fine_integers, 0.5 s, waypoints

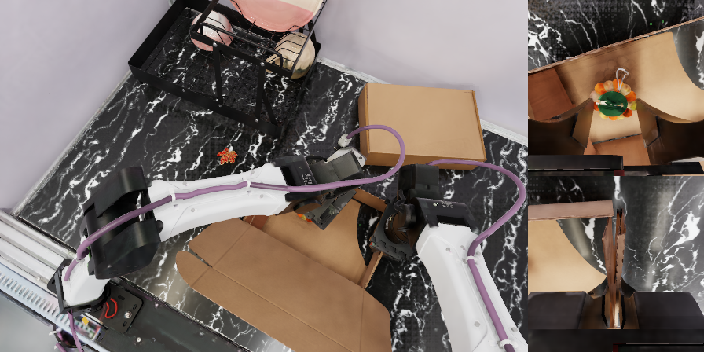R 351 -181 34, 15 -2 -99, -5 -100 1, 8. L 372 -15 39, 40 -13 -91, -29 -96 1, 64. Camera 146 -20 750, 31 17 -94, 45 -89 -1
35098,-18100,3446,31163,-730,2296,775,37157,-1527,3915,29722,-4393,6463,6362

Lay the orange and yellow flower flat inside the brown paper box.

35079,-18111,3452,31160,-707,2286,0,37741,-1153,2415,29878,-4212,6619,4375
